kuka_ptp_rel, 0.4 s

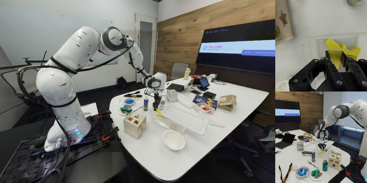R joints 15 48 -17 -102 17 141 54, 623 -24 125, -9 -2 -100, 92 39 -9, 30. Camera 132 -511 647, 46 77 -45, 86 -51 0

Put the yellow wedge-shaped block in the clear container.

PTP_REL {A1 -2.16, A2 6.29, A3 1.90, A4 3.49, A5 0.53, A6 3.08, A7 -0.62}
GRIP(0.0)
